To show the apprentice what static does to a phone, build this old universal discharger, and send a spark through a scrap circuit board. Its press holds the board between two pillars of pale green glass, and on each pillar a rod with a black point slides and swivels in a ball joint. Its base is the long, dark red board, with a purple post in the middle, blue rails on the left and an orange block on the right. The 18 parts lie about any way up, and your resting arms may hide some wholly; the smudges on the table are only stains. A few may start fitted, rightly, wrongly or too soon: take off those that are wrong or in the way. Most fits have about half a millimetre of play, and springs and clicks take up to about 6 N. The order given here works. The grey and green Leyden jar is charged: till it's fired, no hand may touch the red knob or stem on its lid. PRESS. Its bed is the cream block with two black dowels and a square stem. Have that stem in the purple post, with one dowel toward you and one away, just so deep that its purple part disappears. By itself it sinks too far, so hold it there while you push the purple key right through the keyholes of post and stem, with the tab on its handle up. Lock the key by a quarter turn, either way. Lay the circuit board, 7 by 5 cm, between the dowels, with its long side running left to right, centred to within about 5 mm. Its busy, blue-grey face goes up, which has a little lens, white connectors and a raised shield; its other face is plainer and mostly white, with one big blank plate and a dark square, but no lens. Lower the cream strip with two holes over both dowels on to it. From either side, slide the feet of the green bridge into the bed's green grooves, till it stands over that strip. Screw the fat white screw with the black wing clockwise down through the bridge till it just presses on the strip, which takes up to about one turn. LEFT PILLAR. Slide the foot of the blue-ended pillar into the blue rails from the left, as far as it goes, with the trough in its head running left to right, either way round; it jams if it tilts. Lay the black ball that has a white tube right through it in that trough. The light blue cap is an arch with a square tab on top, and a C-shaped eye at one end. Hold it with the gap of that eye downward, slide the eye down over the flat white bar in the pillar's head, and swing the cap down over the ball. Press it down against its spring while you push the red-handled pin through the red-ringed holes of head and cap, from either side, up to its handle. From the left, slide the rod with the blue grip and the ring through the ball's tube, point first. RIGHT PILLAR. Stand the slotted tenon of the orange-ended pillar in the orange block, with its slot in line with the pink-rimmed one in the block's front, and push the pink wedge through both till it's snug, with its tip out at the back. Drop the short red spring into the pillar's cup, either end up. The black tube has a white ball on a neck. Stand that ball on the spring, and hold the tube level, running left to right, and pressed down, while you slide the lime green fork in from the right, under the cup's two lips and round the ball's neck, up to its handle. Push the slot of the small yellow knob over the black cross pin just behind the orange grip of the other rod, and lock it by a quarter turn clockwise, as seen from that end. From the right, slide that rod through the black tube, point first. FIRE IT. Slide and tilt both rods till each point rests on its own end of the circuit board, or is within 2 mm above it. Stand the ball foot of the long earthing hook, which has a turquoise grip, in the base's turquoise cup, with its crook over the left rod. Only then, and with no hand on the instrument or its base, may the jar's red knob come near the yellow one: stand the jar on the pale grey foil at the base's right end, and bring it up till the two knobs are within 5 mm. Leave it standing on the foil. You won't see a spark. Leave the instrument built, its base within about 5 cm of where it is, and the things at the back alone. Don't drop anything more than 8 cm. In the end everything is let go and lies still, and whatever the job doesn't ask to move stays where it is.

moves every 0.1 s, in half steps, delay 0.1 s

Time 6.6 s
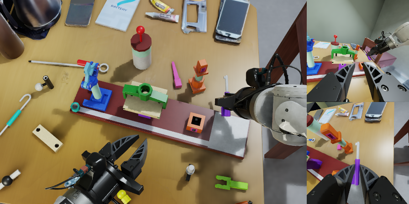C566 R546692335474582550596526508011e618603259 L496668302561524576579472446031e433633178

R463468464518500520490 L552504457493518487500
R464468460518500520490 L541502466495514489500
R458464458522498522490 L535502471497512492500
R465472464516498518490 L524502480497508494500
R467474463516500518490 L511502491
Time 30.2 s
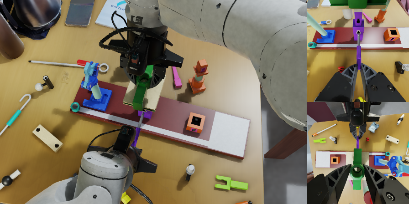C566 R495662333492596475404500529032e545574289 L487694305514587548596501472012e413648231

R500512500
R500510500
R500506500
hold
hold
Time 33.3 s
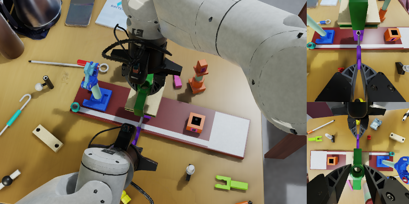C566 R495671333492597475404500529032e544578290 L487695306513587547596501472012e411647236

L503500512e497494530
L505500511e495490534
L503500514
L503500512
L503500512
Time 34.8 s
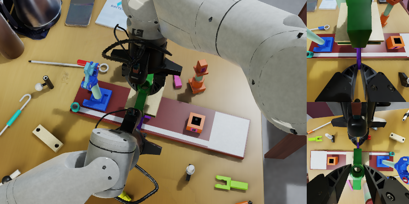C566 R495671333493597475404500529032e544578290 L490695315513587547596501471012e411644249

L503498512
L503498510
L503498510e500492520
L503498508e498492518
L500498504
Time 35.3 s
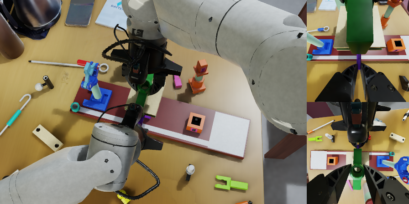C566 R495671333493597475404500529032e544578290 L491695317513587547596501471012e411643252

hold
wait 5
L502498502499500492490
L502498502496500483490
L498494498493498473490
L495488493491498465490
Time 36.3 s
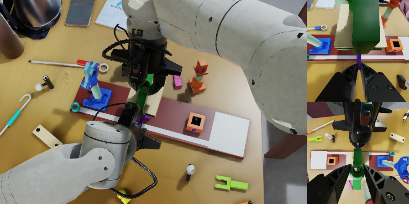C566 R495671333493597475404500529032e544578290 L491695317520587545596492471012e407640251

L495490493492500463490
L498500498489502465490
L504506504487502465490
L507512509488500463490
L502502504490498461490
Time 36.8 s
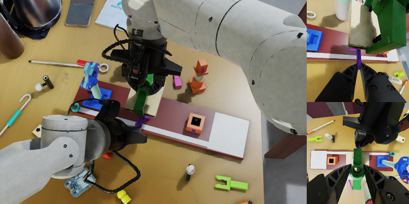C566 R495671333492596475404500529032e544578290 L491695317548580536587459473012e397630245

L494494497490498459490
L500500500500500500490
L500500500500500500490
L510494499499502492490
L500498498499500492490
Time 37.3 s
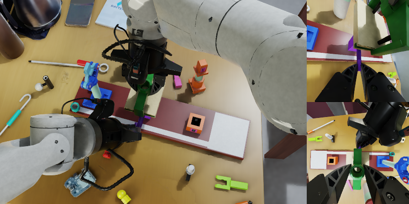C566 R495671333493596475404500528032e544578290 L492695317557575534582450474012e396628244

hold
hold
hold
hold
L502496498497500490490
L502496498492500477490
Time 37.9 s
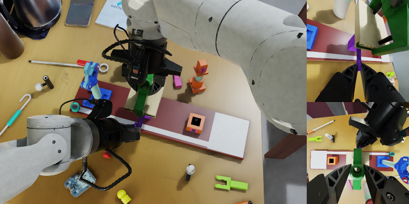C566 R495671333493596475404500528032e544578290 L492695317559573534581447474012e395627243

L502498498491500471490
L502498500493500471490
L502500500492500477490
L502500498494500481490
L502498500494500477490
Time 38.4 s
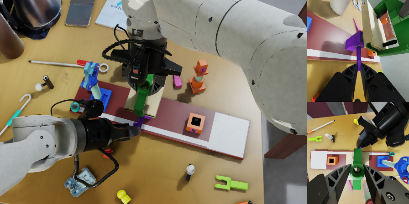C566 R495671333493597475404500529032e544578290 L492695317574561529567429478012e394626242

L502498498493500473490
L502498498491500471490
L502498500491500471490
L504500500492500475490
L504500500494500481490
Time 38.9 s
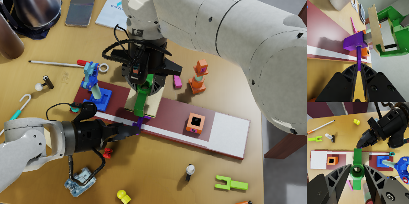C566 R495671333492596475404500529032e544578290 L492694317586544526549414483012e396629241

L504500500494500479490
L504498498493500473490
L504498498491500471490
L504498500491500471490
L504500500496500483490
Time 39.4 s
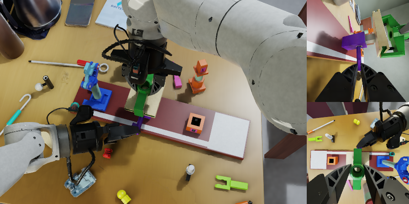C566 R495671333492596475404500529032e544578290 L492694317594526524529405489012e399634241

hold
hold
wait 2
L502500498498500500514
L502500498498500500507
L492496501
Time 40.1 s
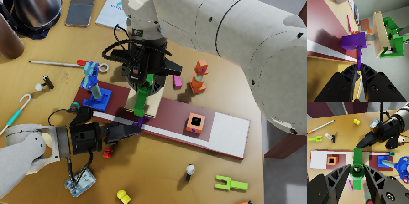C566 R495671333493597475404500528032e544578290 L493694317595522524524403490016e401636242

L480496504
L475496508
L479496510
L483496508
L485498505
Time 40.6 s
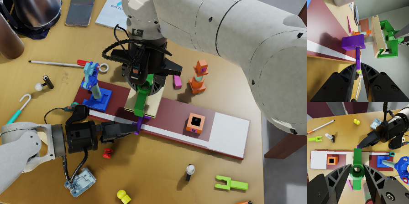C566 R495671333493597475404500528032e544578290 L490692317595521523524403491018e400634242

L487504505503500508500
L489510505505500515500
L492510503504500517500
L490510501504498517500
Re508508503 L492506501503498510500
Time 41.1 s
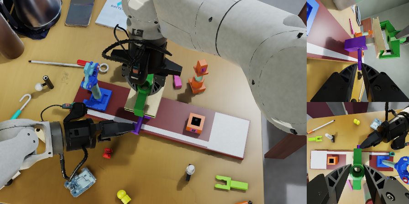C566 R495671333493597475404500528032e544578290 L488694318593529524533406488018e398632242

Re508508503 L494502499
L496502500
L496502500
L496504500
L494504501
L496502500
hold
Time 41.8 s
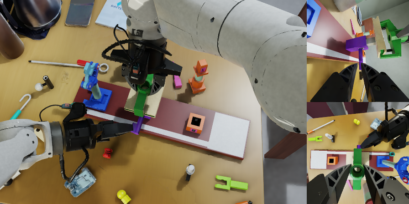C566 R495671333493597475404500528032e544579290 L488694318592531524535407487018e397631242

hold
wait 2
R502500498
R506500499
R508500497
R510500497
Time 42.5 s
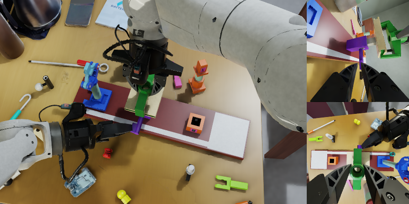C566 R496671333493597475404500528032e545579290 L487694318592532525535407487018e397631241

R513500495
R510502497
R510502497
R510500497
R512500497
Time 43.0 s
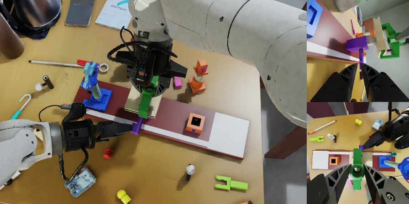C566 R498671332492596475404500528032e547577290 L487694318592532524536407487018e397631241

R508500499
R508502497
R510502497
R514500497
R510500497
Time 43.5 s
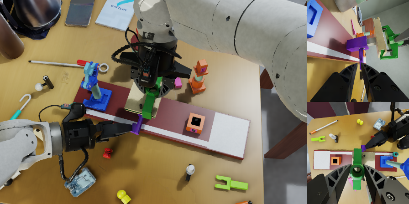C566 R500671332492597475404500528032e549576290 L487694318592532525536407487018e397631241

R508500497
R510502497
R512502497
R510500497
R510500497
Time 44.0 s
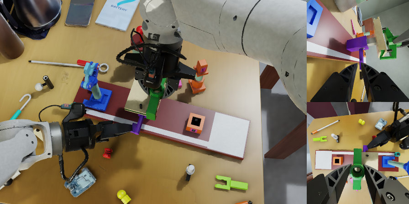C566 R502671331492596475404500528032e551574290 L487694318592532524536407487018e397631241

R510500497
R512502497
R510500497
R510500497
R510500497
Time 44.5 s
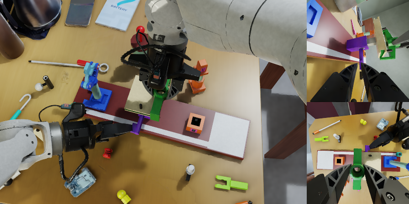C566 R504671330492597475404500528032e553573290 L487694318592532524536407487018e397631241

R513502495
R510502497
R510502497
R510500497
R512500497
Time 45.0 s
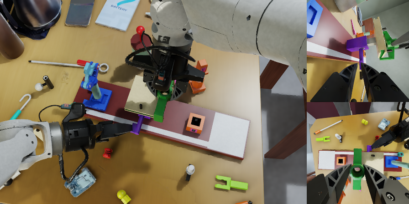C566 R507671330492597475404500528032e555572290 L487694318592532525536407487018e397631241

R508500497
R508502497
R508502497
R506500499
hold
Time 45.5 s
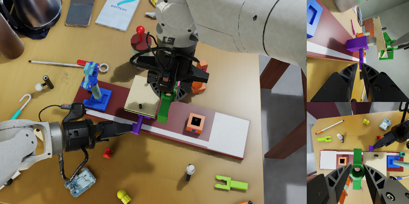C566 R509671329493597475404500528032e556571290 L487694318592532525536407487018e397631241

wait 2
L490492499
L478486496
L467482491502506504500
L463482486503510506500
L469490485513520509500
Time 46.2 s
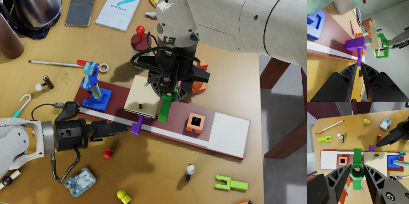C566 R509671329493597475404500528032e557571290 L483691317592532523536408486018e395627241

L480500482519528514500
L483504486519530514500
L485502490519532514500
L485504490521532514500
L485502490521530514500
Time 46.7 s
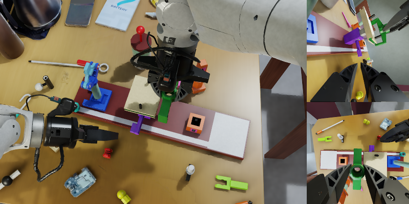C566 R509671329493597475404500528032e557571290 L478691312591541504539416462018e394624245

L485504489521530514500
L485504490521532514500
L485502490521532514540
L485502490521530512540
L485502489521530512540
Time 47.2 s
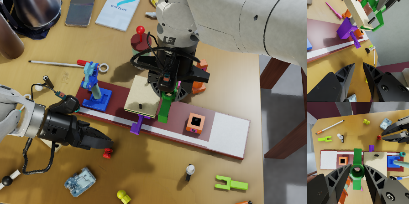C566 R509671329493597475404500528032e557571290 L474693308584552487534430437041e394622251

L485502487521532514535
L485502487521532514522
L487502487521532514509
L487502487521532514500
L487500489521532512500
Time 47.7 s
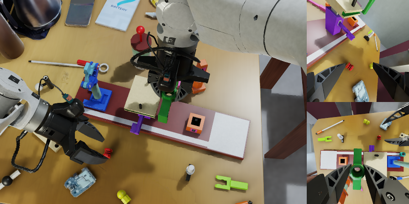C566 R509671329493597475404500528032e557571290 L470694304571566476520447417084e394619254

L485502487519532514500
L485502487519532514500
L487502487521532512500
L485502487521532514500
L485502485521532514500
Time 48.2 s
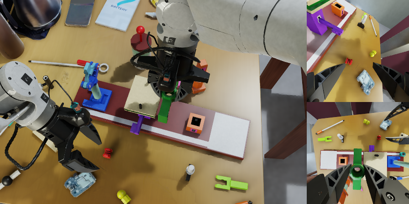C566 R509671329493597475404500528032e557571290 L467695300555578470499465406085e393616256

L485502487521532512500
L483502484519532514500
L485502485519532514500
L487502485521532514500
L485504485521532514500
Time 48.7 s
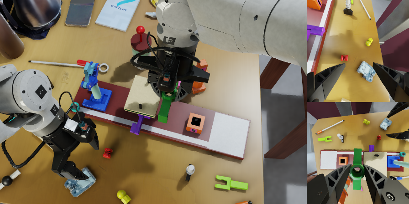C566 R509671329493597475404500528032e557571290 L463696296536589472475481405085e392613256

L485502485519532512500
L485502485519532514500
L483504484521532514500
L485502485521532512500
L485504485519530514500
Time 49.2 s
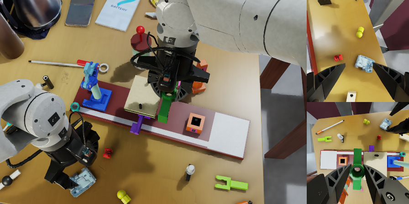C566 R509671329493597475404500528032e557571290 L459697292518597482450493414085e391610254

L487504485517528514500
L493502489511520507500
L493500491509516507500
L489502491513518509500
L491504487513522509500
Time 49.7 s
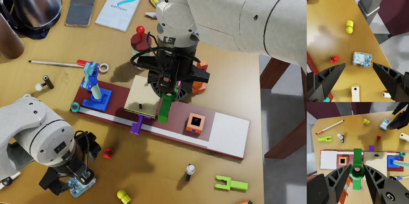C566 R509671329493597475404500528032e557571290 L456697290506600493433499425085e390608253

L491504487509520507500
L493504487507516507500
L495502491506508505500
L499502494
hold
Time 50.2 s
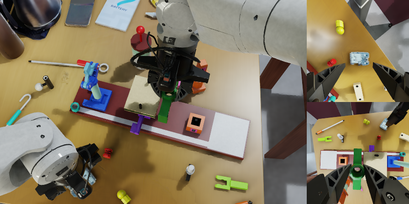C566 R509671329493597475404500528032e557571290 L455698288500600501424500435085e389607252

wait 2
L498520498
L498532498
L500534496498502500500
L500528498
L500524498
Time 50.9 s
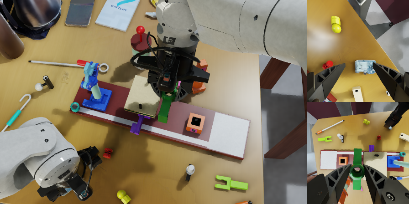C566 R509671329493597475404500528032e557571290 L454703288500600501424501435085e389609252

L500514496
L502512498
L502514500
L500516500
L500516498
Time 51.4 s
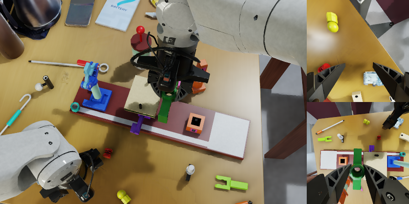C566 R509671329493597475404500528032e557571290 L454707288500600501424500436085e390610252

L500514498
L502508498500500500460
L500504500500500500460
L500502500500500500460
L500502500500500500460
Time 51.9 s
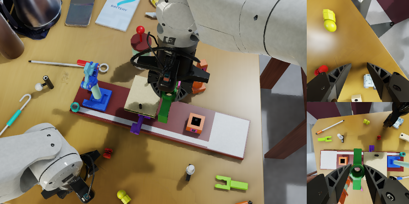C566 R509671329493597475404500528032e557571290 L454709288500600501424501436046e390611252

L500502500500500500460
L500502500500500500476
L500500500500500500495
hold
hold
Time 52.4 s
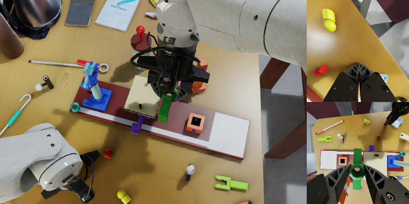C566 R509671329493597475404500528032e557571290 L454709288500600501424501436000e390611252

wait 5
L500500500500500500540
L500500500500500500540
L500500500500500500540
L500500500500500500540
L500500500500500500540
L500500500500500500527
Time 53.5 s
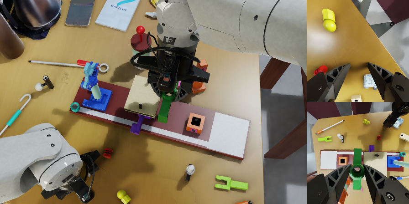C566 R509671329493597475404500528032e557571290 L454709288500600501424501436066e390611252

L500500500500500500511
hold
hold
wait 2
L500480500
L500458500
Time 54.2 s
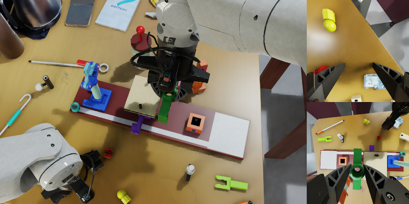C566 R509671329493597475404500528032e557571290 L454708287500600500423500436084e390611252

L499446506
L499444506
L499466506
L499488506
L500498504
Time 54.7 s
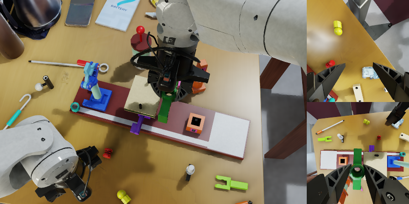C566 R509671329493597475404500528032e557571290 L454699287500600500423500436084e389607251

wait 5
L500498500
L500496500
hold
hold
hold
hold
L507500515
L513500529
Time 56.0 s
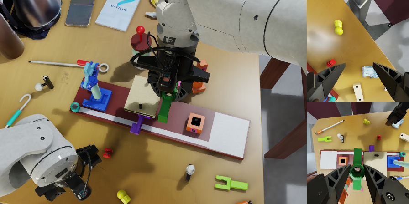C566 R509671329493597475404500528032e557571290 L454698288500600501424500436084e389607252

L515500552
L510500565
L476500540
L447500507
L449500491
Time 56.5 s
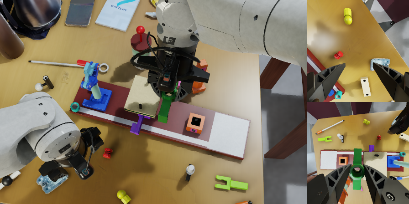C566 R509671329493597475404500528032e557571290 L453698298501600501423501436084e391609255

L460502482
L464502476
L460502474
L468502477
L474504481
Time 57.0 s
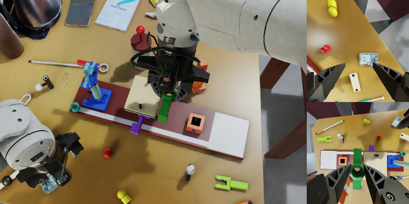C566 R509671329493597475404500528032e557571290 L443698295500600502424501435084e387600248

L483504486
L487504487
L489502487
L487502485
L487504487
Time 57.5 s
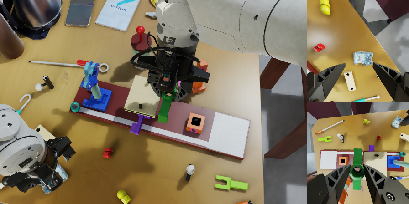C566 R509671329493597475404500528032e557571290 L439698292500600502424501435084e386596245

L487504487
L489504489
L495502491
L499502494
L501502494
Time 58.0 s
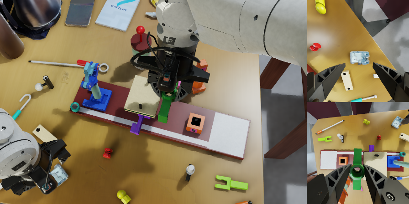C566 R509671329493597475404500528032e557571290 L437698291500600501424501435084e385594243

L501502494
L503504494
L503504494
hold
hold
hold
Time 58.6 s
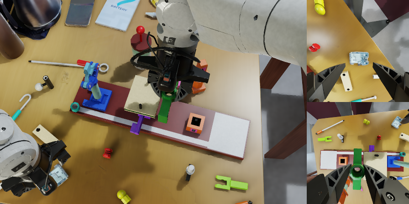C566 R509671329493597475404500528032e557571290 L437698290500600501424500435084e385594243

L500518500
L500532498
L498534498
L498528498
L496522500
L496512500
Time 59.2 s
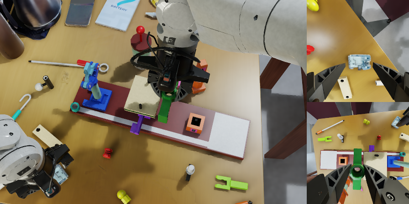C566 R509671329493597475404500528032e557571290 L437704290500600501423501436084e386597245

L498512500
L498514502
L498516500
L496516502
L498514502
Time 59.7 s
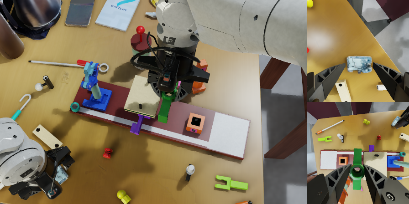C566 R509671329493597475404500528032e557571290 L437708290500600501423501436084e386599245

L498508502498500502460
L498502502500500502460
L498500502500500500460
L496500502500500500460
L496500502500500500460
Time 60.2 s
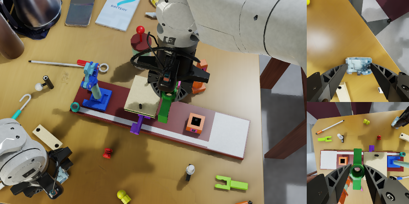C566 R509671329493597475404500528032e557571290 L437709290500600500423500436068e386600246

L496500502500500500460
hold
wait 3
R523484510 L500488500
R546466521 L500478500
R542470522 L502478504
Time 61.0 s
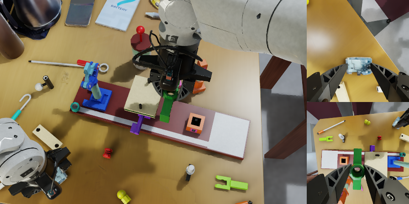C566 R511669330493596474404500528032e558570289 L436708289500600500423500436068e386599246

R544468522 L519458516504506496490
R554462523 L536436524507512495490
R557458530 L547432535509516493490
R546466525 L547440535509518493490
R540470522 L549444535509518493490
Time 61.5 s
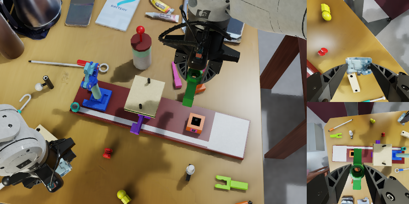C566 R523660336493596475404500528032e564567288 L443696294503600503418504442068e386597245

R527480515 L534464523507512495490
R513492507 L536464526507512495490
L543456528506518497490
L553448537511522495490
L538466524507514495490
